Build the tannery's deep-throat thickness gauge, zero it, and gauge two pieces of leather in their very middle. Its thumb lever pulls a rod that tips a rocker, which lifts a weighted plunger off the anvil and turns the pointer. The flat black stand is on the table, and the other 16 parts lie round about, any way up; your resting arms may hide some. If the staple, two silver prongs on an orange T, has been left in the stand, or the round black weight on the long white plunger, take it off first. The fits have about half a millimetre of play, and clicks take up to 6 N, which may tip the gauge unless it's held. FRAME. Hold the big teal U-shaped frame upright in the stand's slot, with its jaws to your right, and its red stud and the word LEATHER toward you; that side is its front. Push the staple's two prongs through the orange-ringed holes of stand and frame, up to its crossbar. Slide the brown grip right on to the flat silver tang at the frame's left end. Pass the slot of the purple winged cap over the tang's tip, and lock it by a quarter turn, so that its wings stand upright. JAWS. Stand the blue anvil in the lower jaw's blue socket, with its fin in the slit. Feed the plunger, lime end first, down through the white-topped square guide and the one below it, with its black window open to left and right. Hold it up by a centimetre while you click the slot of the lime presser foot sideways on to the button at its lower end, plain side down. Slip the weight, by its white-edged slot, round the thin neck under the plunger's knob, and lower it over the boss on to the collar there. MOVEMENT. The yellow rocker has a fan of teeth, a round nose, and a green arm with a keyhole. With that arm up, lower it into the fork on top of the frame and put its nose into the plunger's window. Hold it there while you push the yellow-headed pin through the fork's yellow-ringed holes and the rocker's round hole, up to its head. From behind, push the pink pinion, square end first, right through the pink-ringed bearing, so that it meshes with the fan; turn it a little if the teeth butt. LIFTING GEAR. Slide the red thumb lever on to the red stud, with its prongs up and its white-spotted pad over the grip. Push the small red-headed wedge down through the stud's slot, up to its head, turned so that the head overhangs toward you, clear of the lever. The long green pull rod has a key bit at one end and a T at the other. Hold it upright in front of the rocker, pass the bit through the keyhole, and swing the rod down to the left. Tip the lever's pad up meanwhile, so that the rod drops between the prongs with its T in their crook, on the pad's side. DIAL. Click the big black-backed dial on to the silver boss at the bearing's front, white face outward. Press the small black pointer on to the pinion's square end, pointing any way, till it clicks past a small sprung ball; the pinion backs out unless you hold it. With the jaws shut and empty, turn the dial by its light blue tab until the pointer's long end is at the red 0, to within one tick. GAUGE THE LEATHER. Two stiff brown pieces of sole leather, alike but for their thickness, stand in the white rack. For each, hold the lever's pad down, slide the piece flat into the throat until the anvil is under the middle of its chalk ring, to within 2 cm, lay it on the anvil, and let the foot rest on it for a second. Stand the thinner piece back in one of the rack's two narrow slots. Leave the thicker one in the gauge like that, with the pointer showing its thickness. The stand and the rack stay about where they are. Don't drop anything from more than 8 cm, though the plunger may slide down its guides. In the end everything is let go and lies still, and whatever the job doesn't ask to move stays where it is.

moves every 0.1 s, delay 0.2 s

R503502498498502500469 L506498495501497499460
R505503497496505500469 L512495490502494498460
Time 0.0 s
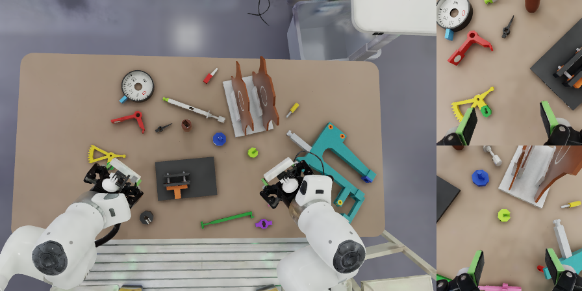C584 R554723251481585548578483561081e602614129 L447729250519587546583511446080e399615131

R508504495494508500473 L520492481504491498460
R510504494493510500482 L523490478505488498466
R507502496496507499492 L515494485504492499474
R507502496497507498500 L515497485504492499482
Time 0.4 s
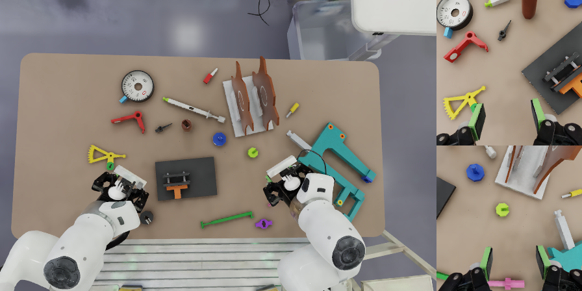C584 R557725249485589543584488553050e602614128 L455726244516584552590509457052e403615125

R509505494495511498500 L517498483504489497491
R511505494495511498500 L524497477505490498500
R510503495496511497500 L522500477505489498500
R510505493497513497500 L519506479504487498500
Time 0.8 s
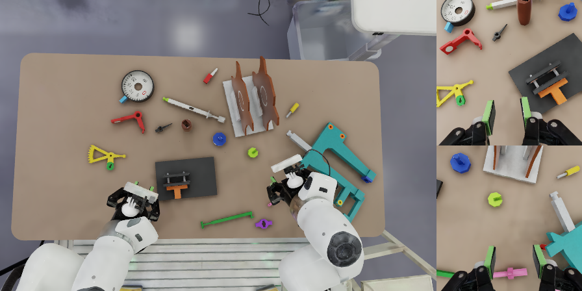C584 R560727247492592539589489544051e600614127 L462725238512581558594508468034e411617115

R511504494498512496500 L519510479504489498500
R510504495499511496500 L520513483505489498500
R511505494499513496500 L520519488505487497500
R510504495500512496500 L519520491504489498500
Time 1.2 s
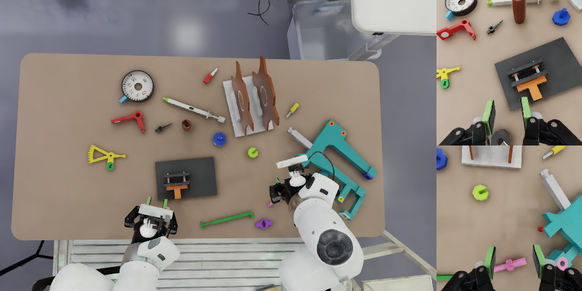C584 R565730244503594535596487526051e597614126 L471728228505576564599505487034e423624102

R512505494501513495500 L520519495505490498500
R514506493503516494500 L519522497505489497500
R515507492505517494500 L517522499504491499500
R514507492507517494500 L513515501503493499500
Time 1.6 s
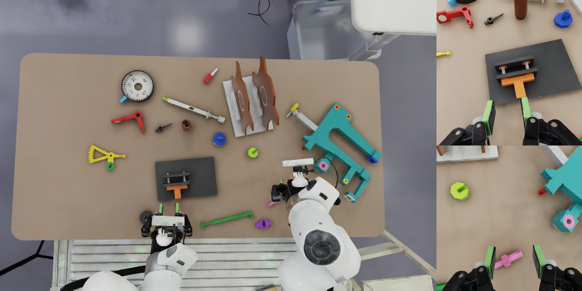C584 R570732242516593534598481506051e593615124 L479737225497572569600501504034e435632096

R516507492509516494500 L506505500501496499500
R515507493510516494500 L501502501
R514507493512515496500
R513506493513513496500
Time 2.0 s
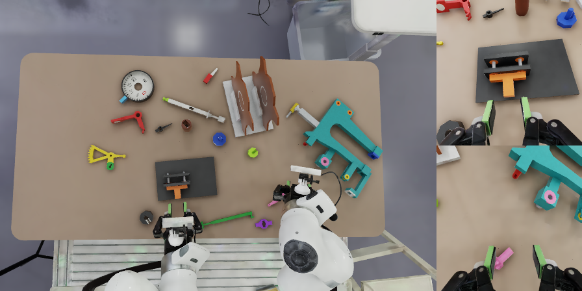C584 R576736238532587538594474479051e586616121 L483741225493570571600500510034e442638094

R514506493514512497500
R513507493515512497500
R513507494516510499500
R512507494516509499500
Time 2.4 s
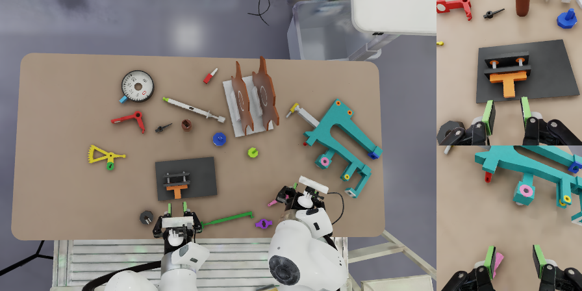C584 R582738235544577547587477456051e577620115 L483741225493570571600500510034e442638094

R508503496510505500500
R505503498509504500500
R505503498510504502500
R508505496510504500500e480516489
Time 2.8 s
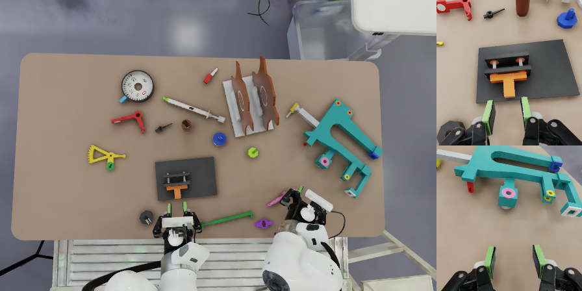C584 R585740234548569554582486444051e566627108 L483741225493570571600500510034e442638094

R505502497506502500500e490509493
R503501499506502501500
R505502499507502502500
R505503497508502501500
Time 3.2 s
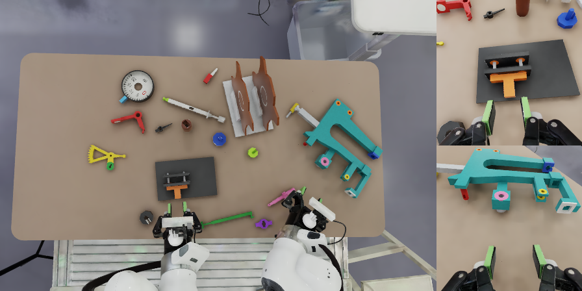C584 R587741232550563559579494439051e560632104 L483741225493570571600500510034e442638094

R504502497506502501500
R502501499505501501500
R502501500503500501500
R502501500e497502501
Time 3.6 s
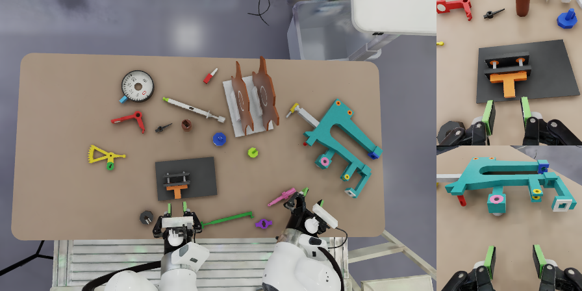C584 R589742231551558563578500437051e555637101 L483741225493570571600500510034e442638094

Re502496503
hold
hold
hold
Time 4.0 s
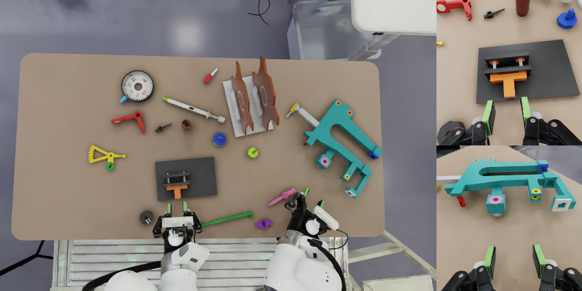C584 R589742231550558564578502438051e554638101 L483741225493570571600500510034e442638094

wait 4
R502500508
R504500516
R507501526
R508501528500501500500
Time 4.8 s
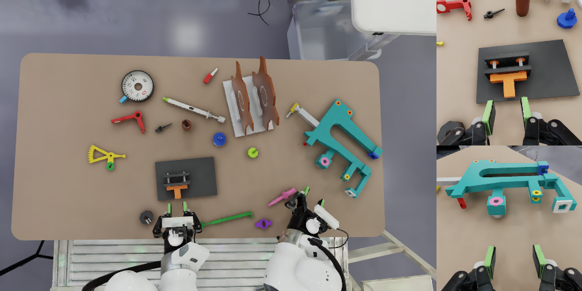C584 R590742234551557565578502437051e551639104 L483741225493570571600500510034e442638094

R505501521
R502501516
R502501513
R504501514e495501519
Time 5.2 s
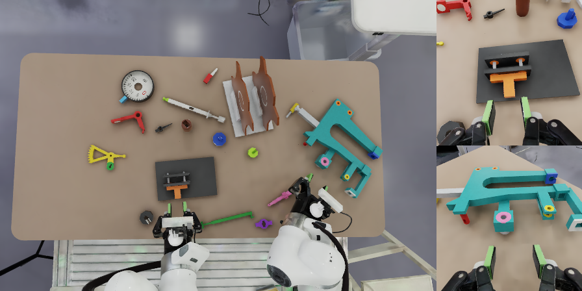C584 R593742243551557564577502436051e544642115 L483741225493570571600500510034e442638094

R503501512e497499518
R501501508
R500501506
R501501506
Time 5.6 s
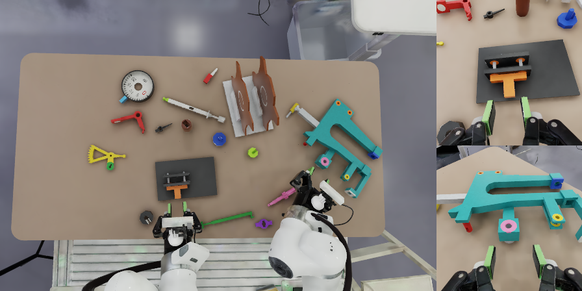C584 R594742248551557564577502436051e542643120 L483741225493570571600500510034e442638094

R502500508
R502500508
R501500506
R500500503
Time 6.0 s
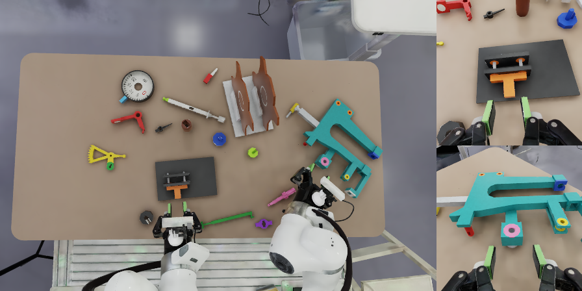C584 R595742251551557564577502436051e541643123 L483741225493570571600500510034e442638094

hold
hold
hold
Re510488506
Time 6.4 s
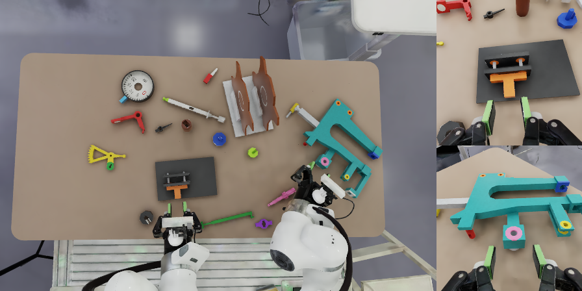C584 R595742252551557564577502436051e543642125 L483741225493570571600500510034e442638094

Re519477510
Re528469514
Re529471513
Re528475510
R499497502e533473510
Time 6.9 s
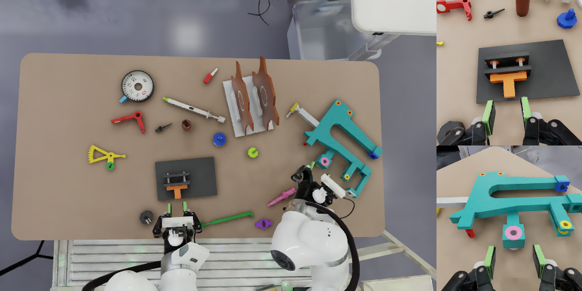C584 R595743251551558563578501437051e548636128 L483741225493570571600500510034e442638094

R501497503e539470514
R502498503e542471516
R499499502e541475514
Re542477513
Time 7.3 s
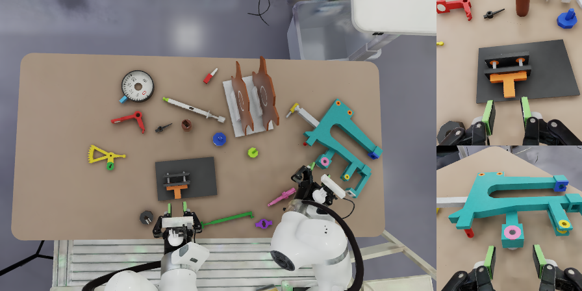C584 R595743251551558563577501436051e559627131 L483741225493570571600500510034e442638094

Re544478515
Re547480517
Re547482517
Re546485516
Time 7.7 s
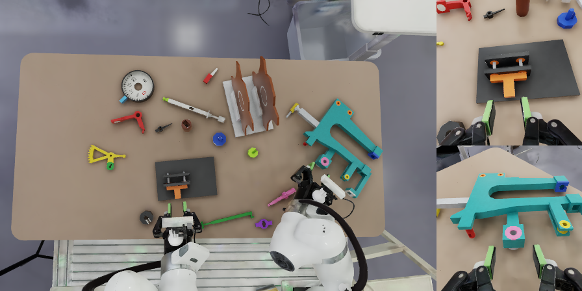C584 R595742252551557564577502436051e571621135 L483741225493570571600500510034e442638094

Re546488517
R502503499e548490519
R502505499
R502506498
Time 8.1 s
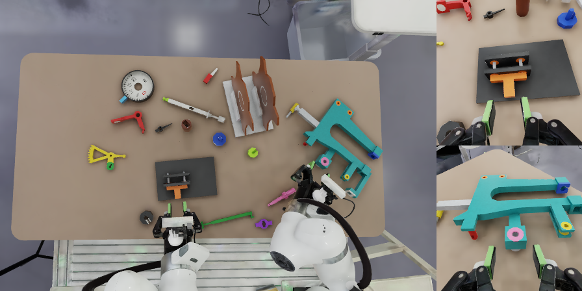C584 R594741252551557565577503437051e583617139 L483741225493570571600500510034e442638094

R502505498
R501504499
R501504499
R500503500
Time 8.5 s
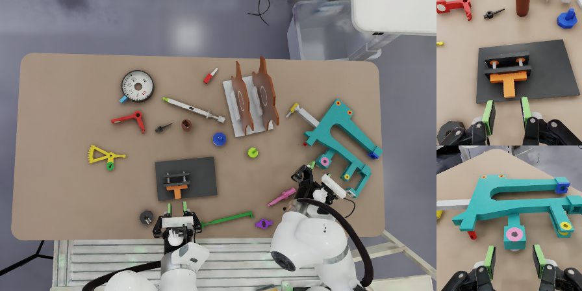C584 R595742252551557564577502437051e588616141 L483741225493570571600500510034e442638094

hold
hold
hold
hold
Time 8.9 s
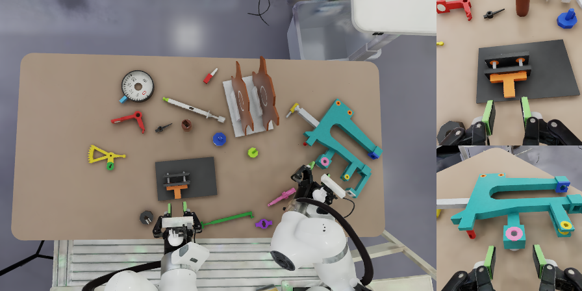C584 R595742252551557564577502437051e590615142 L483741225493570571600500510034e442638094

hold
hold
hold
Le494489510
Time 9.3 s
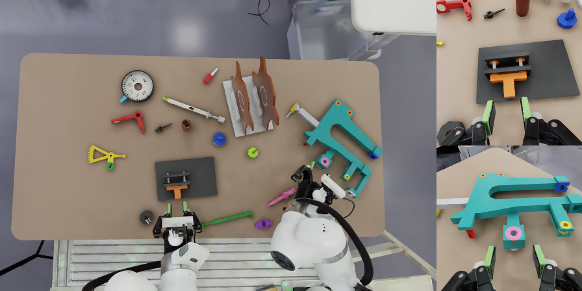C584 R595742252551557564577502437051e590615142 L483741225493570571600500510034e442637095

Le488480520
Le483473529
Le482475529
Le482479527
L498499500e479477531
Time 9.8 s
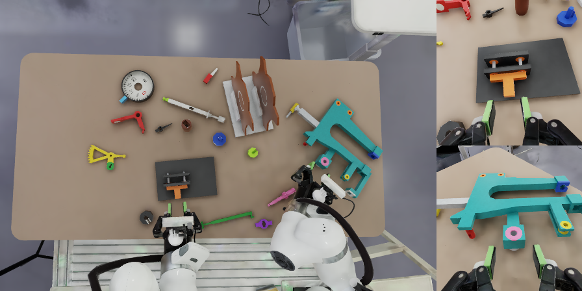C584 R595742252551557564577502437051e590615142 L483741225493570571600502508034e438631102

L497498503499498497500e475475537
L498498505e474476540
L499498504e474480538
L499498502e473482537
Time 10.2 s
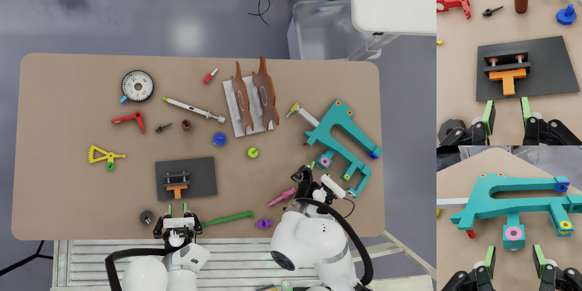C584 R595742252551557564577502437051e590615142 L483741225493571570600502509034e432625110

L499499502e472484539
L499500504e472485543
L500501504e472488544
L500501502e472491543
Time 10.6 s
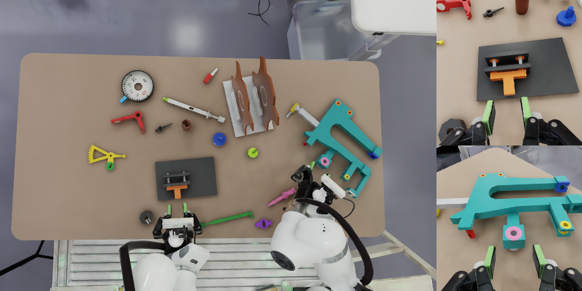C584 R595742252551557564577502437051e590615142 L483741225493571570600501509034e423619122

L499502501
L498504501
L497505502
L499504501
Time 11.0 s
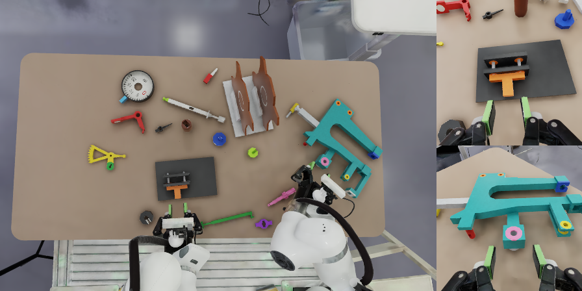C584 R595742252551557564577502437051e590615142 L483740225493571570600500510034e417616130

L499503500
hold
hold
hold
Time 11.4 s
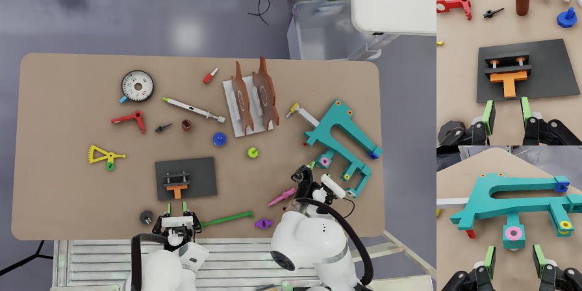C584 R595742252551557564577502437051e590615142 L483741225493571570600500509034e416616132

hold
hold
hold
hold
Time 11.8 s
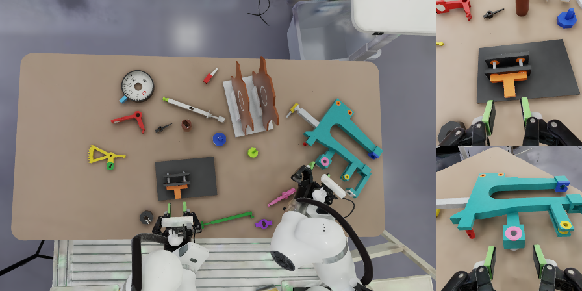C584 R595742252551557564577502437051e590615143 L482741225493571570600501509034e416616133

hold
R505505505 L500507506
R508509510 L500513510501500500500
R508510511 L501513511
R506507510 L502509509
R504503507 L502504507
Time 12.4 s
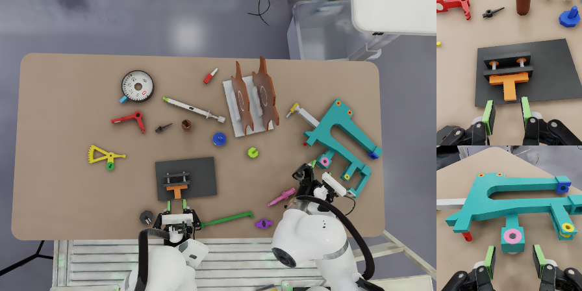C584 R597746254551558564577502436051e594616148 L482745228493570571600501510034e415617140

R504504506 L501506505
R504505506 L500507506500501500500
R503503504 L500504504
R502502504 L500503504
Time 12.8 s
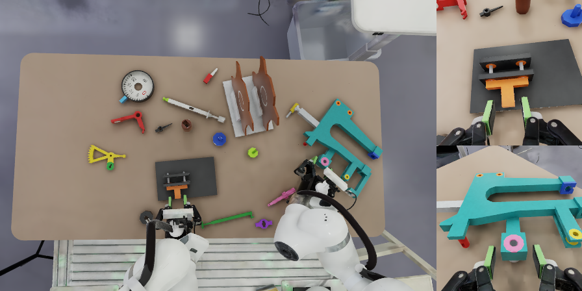C584 R599747256551557564577502437051e598617153 L482747230493570571600501509034e415618147

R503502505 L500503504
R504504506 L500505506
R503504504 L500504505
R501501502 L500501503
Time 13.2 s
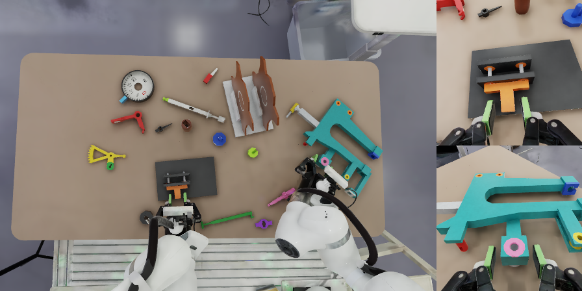C584 R600749258551557564577502437051e601617156 L482749232493570571600501509034e414618151

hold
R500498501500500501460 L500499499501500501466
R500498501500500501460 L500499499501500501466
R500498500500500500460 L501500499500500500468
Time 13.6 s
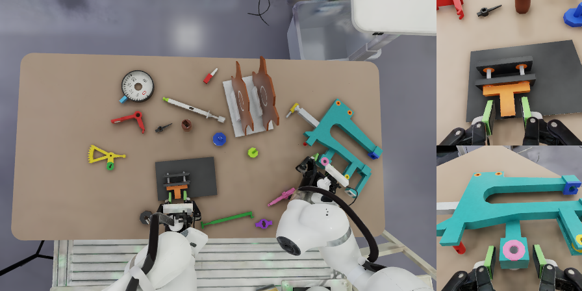C584 R601749259551557564577502437049e602618157 L482749233493570571600501509033e414619153

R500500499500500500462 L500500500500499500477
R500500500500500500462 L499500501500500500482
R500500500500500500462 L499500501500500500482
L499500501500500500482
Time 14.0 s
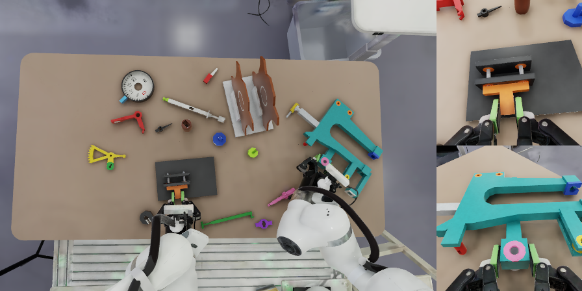C584 R601749259551558564577502437037e601617156 L483749233493569572600501509018e414619153

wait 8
R500493500498500502490 L500500496
R501487501497500503490 L500500492
R501482502496500504490 L501500487
R502482502496500503490 L501500484
R503478503493500506490 L502500485
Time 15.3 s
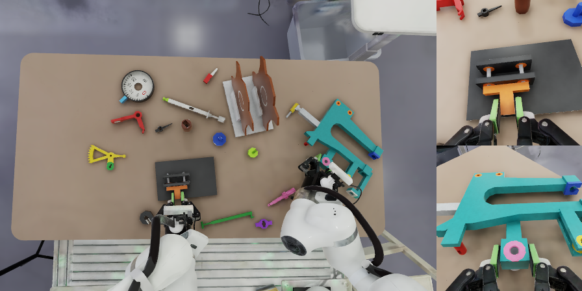C584 R601745259549562562577503437037e598616151 L482749231493569572600501509018e414619152

R505472505491500508490 L502500486
R506466508490499509490 L503500487
R505471506490500508490 L503499488
R503479504492500506490 L503499490
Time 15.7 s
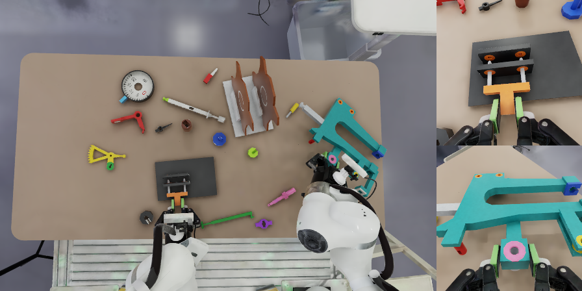C584 R603735261541573554577503437037e592615142 L482749226493569572600501509018e415618148

R502482503494500505490 L503499491
R503484503495500504490 L503499491
R504484504495500504490 L503499491
R502487504497500503490 L503499492
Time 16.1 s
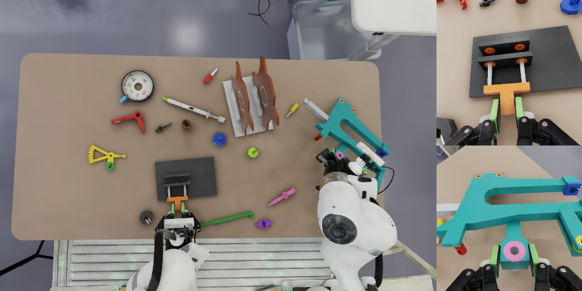C584 R604729262536581547577502436037e591615137 L483749223493569572600501509018e416617145

R501490503498499502490 L504499493
R502491502498500502490 L504499492
R502491503498500502490 L504499491
R502490503498500502490 L503499490
